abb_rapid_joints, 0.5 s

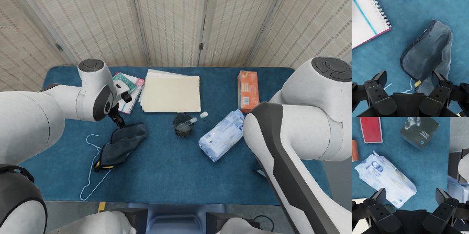R joints -1 -40 0 -154 0 111 45, 322 -256 292, -4 1 -100, -100 3 4, 85. L joints 25 -2 -23 -146 6 139 -3, 427 280 127, -10 8 -99, -70 -71 1, 76. Camera 119 -10 873, 41 3 -91, 5 -100 -2
T_ROB_R: MoveAbsJ [-1.1,-40.4,-0.4,-154.1,0.0,111.5,45.3], vmax, fine, tool0;
T_ROB_R: g_MoveTo 84.9;
T_ROB_L: MoveAbsJ [25.1,-1.8,-22.9,-145.8,6.4,138.6,-3.3], vmax, fine, tool0;
T_ROB_L: g_MoveTo 76.1;

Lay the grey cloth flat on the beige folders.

T_ROB_L: MoveAbsJ [18.1,-16.6,-21.9,-163.8,-11.4,147.7,8.4], vmax, fine, tool0;
T_ROB_L: g_MoveTo 76.0;
